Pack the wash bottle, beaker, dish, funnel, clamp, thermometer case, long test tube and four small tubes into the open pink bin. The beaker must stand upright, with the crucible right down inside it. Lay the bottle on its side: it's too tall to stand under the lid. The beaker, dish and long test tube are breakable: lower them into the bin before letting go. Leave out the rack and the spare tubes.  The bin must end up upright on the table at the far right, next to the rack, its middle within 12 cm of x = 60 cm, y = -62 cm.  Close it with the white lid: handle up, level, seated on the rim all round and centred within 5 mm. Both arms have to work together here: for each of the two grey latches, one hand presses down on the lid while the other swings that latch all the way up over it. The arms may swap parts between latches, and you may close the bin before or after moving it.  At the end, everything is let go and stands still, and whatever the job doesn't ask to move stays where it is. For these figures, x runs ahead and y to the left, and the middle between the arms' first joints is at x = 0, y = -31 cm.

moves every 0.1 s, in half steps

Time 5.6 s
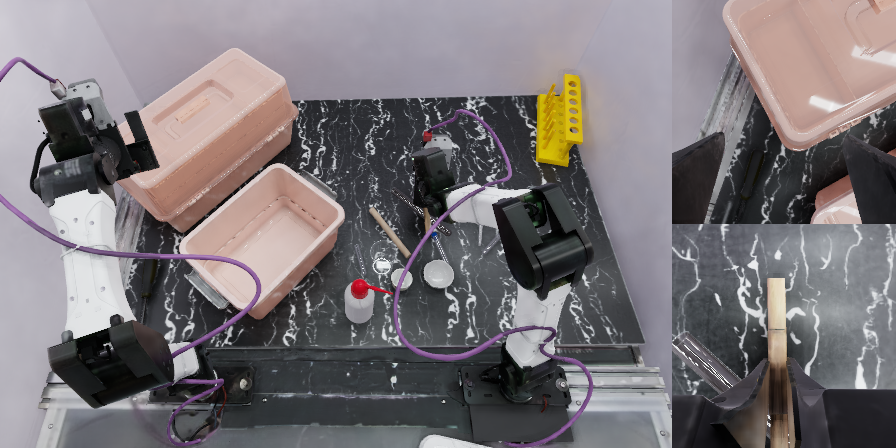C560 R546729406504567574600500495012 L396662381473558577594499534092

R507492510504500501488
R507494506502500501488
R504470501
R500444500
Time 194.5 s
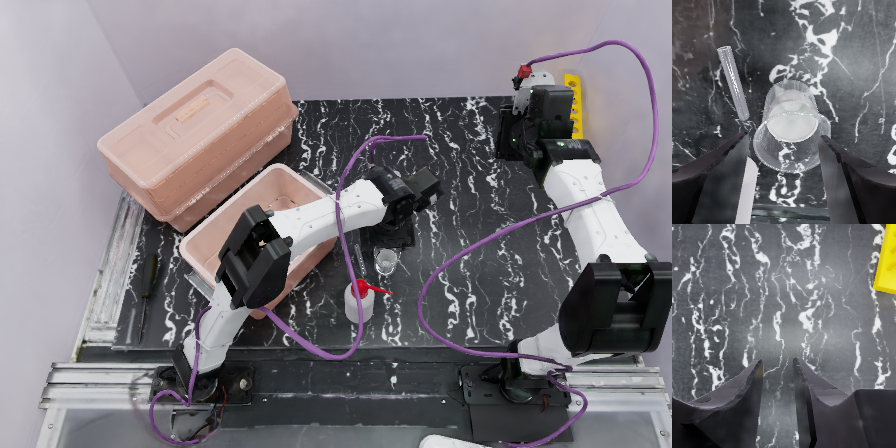C560 R579680403499559581600501500023 L519716362497594533600500510054

L500466500499500502494
L492460498498504501488
L489460495494508500488
L472476488485512502488
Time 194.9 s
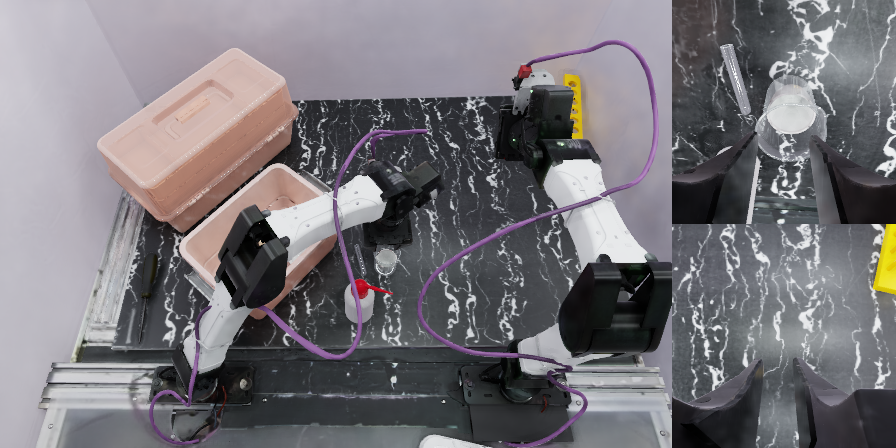C560 R579680403499559581600501500023 L518713362498595531600500508040

L465476484481516501488
L473476486485514500490
L483474487492510500494
L491490487496508499500
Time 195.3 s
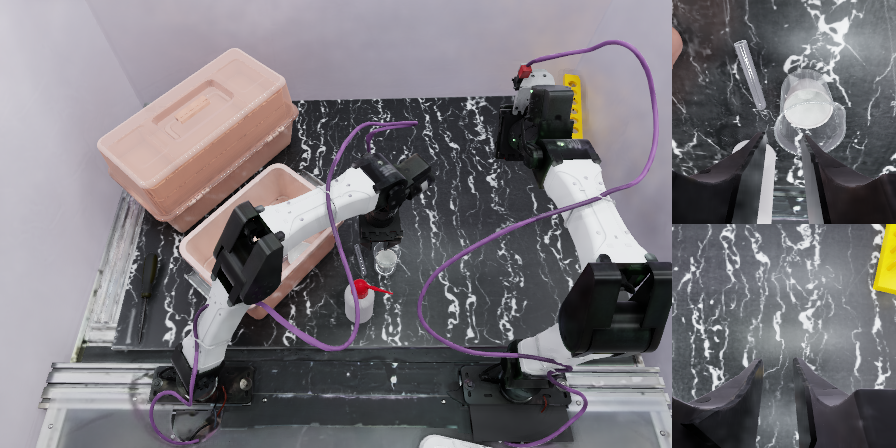C560 R579680403499559581600501500023 L515712362499597525600500503029

L495508488
L496522493
L502524501
L508524509504502495500
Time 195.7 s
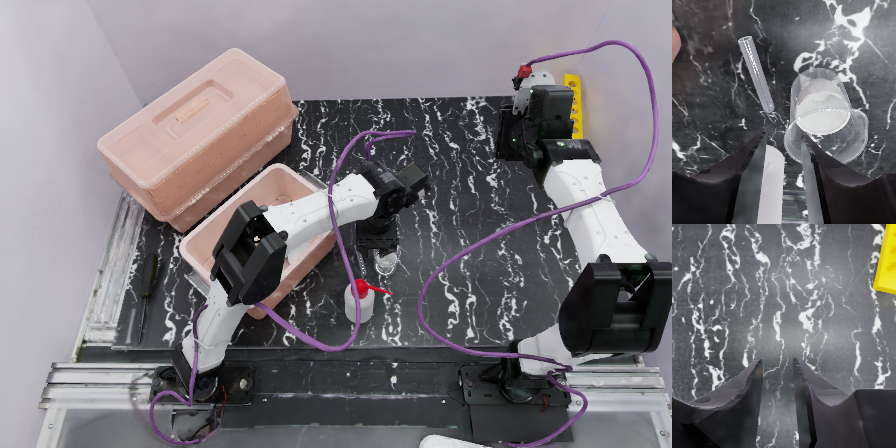C560 R579680403499559581600501500023 L513718360497597522600503501029

L509524511504500493500
L509512511504500493500
L508504509504500495500
L509494507504500495494
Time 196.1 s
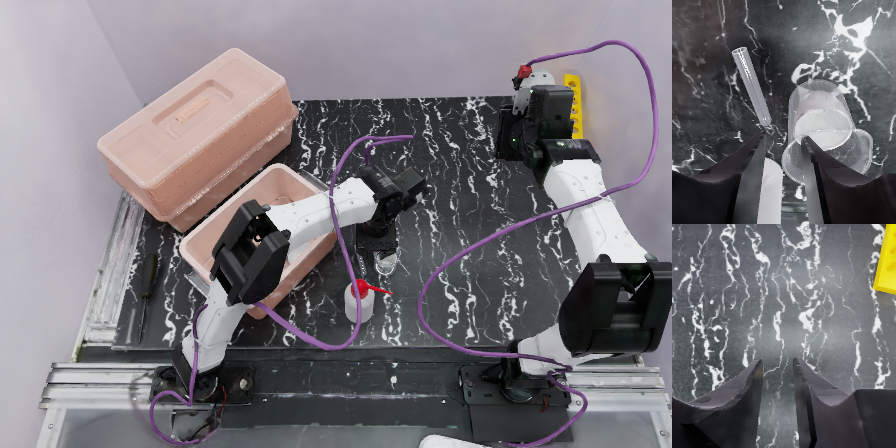C560 R579680403499559581600501500023 L513721361498597523600502501028

L507492504503500497494
L505492504503500497488
L504492501502500499488
L504492501501500498488
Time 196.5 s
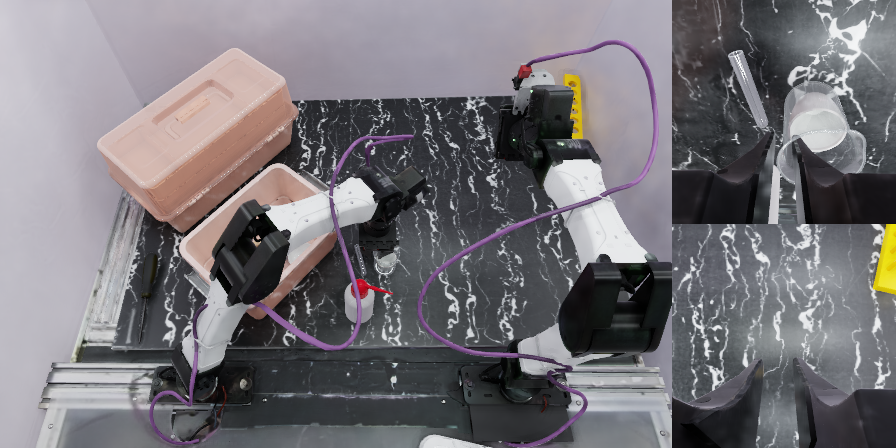C560 R579680403499559581600501500023 L514721361499597524600501501014

L502492501501500498491
L502492501501500498493
L502492501501500498495
L502492501501500498495
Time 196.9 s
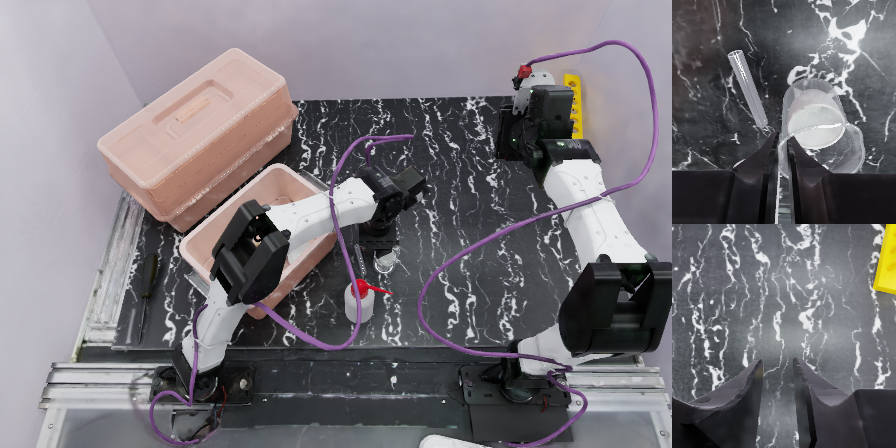C560 R579680403499559581600501500023 L514721361499597524600501501008

L502494501501500498495
L502462501502500499504
L502432501
L502402501
L500388500
L491398493
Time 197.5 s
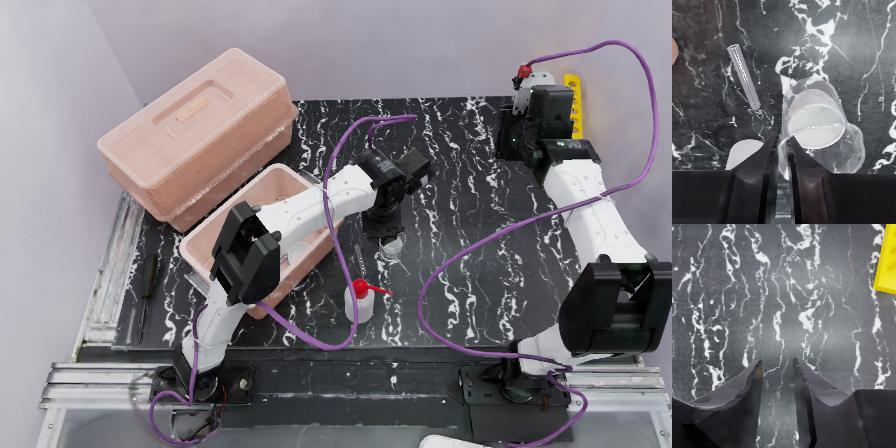C560 R579680403499559581600501500023 L517707363503596527600496501008

L483414487496500507500
L480454484493500510500
L480490484490500514500
L483524487489500516500
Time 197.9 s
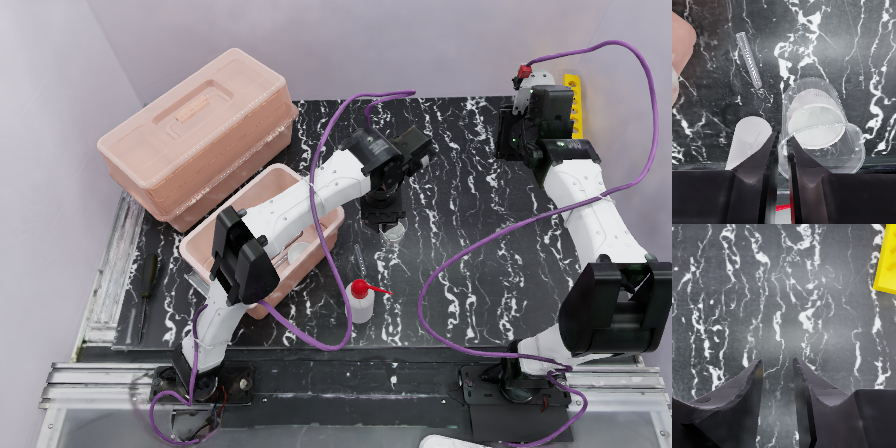C560 R579680403499559581600501500023 L515695362505596528600495501008

L488530490490500514500
L497530497493500510500
L501528498493500509500
L502524501496500507500
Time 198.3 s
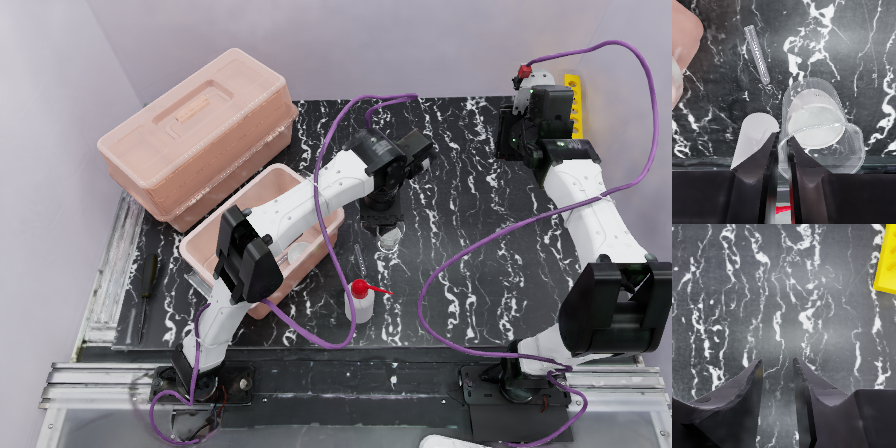C560 R579680403499559581600501500023 L514698362501597525600499501008

L500516500
hold
L500494500
L500494500
L500494500
L500494500
L500494500
L500494500
L500494500
L500494500
L500494500
L500494500
L500494500
L500496500
L500496500
L500496500
L500496500
L500496500
L483470493501504496500
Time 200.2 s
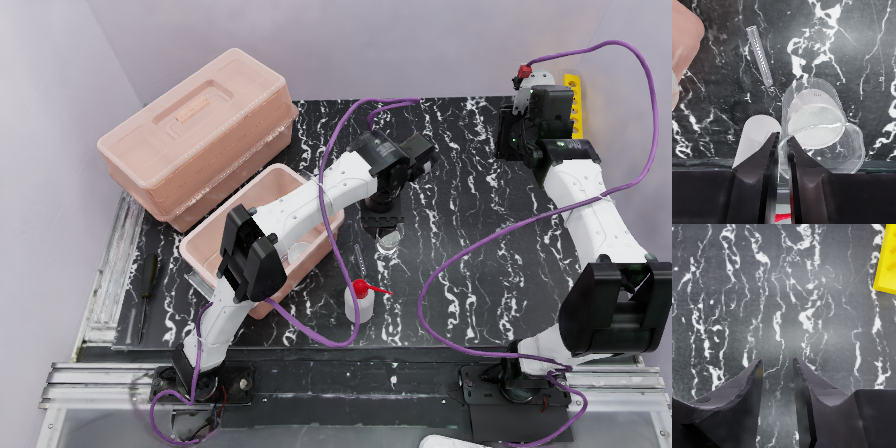C560 R579680403499559581600501500023 L514699362499597524600501501008

L468444487504510495500
L441414475504520493500
L418398468504526493500
L395400466501532496500
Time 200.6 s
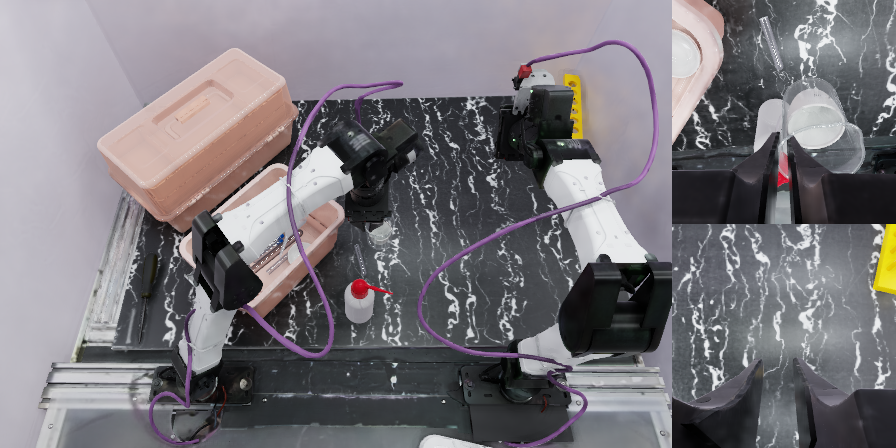C560 R579680403499559581600501500023 L507684358507595530600495493008

L386410468501536498500
L393442474498536501500
L405468477495536505500
L416484482492536506500
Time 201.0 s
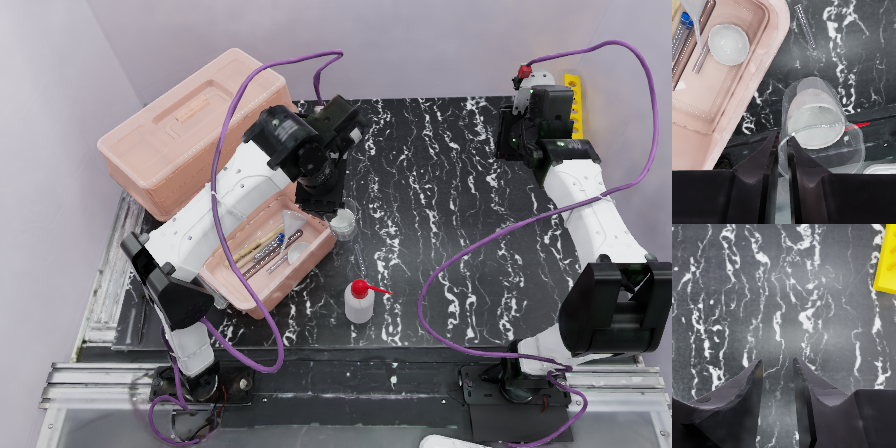C560 R579680403499559581600501500023 L489669355514593534598492480008

L445502489492530506500
L444510492492530506500
L435514494492530506500
L421512498493532504500
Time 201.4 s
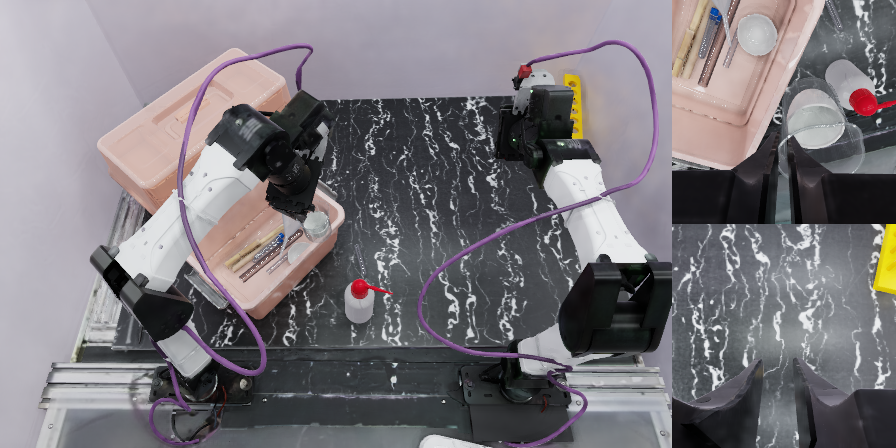C560 R579680403499559581600501500023 L478668354515594532595495470008

L441510502496526501500
L448524502496530501500
L449544502493532502500
L448556508491532504500
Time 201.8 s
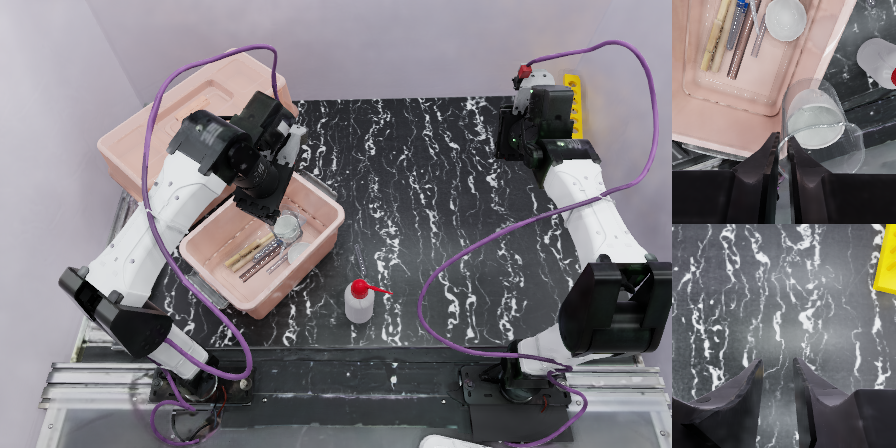C560 R579680403499559581600501500023 L465669352515594530592498461008

L452568514493530502500
L467576514496532501500
L482576513496530499500
L488580513497528497500
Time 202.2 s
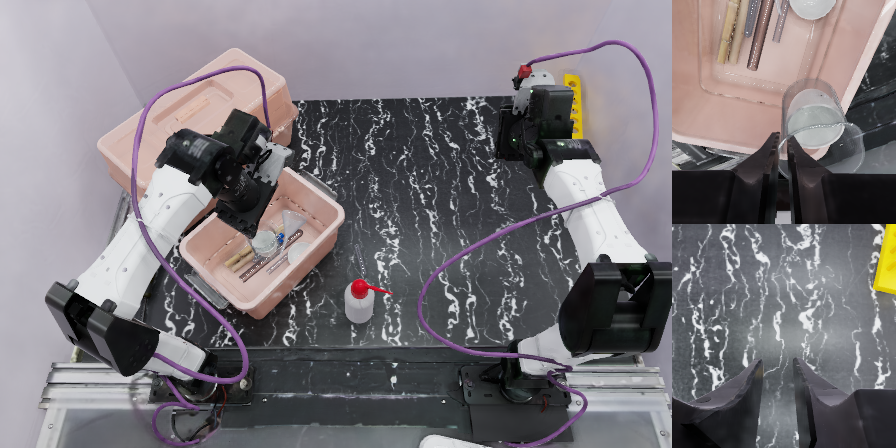C560 R579680403499559581600501500023 L456679351513596525588500452008

L494586515497526495500
L495586511497524495500
L495590509497522495500
L497590510497522495500
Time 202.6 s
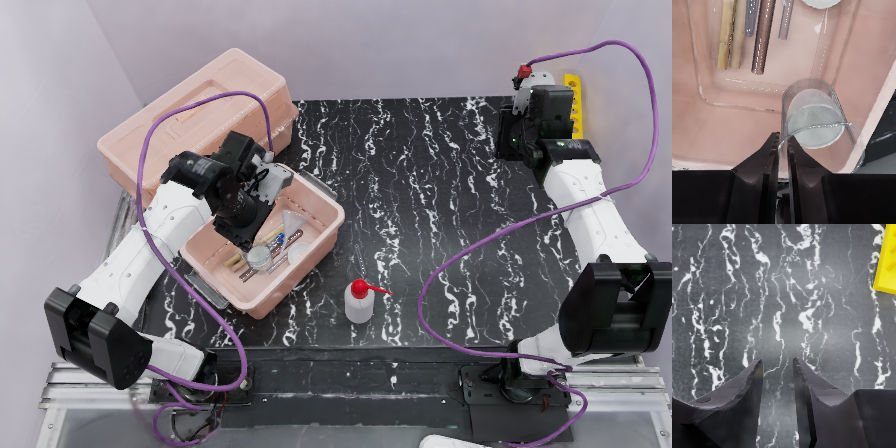C560 R579680403499559581600501500023 L452691350513597522583501444008

L498592508497520495500
L498596506497520495500
L502592507497518495500
L504580507498516493500
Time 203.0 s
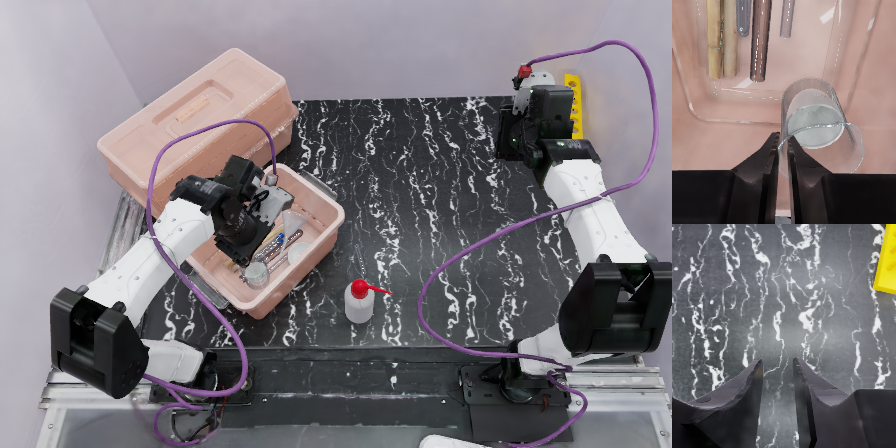C560 R579680403499559581600501500023 L449704348513597519579502439008

L508568509500512492500
L510560509500510492500
L509556507498508491500
L510548507498508493500
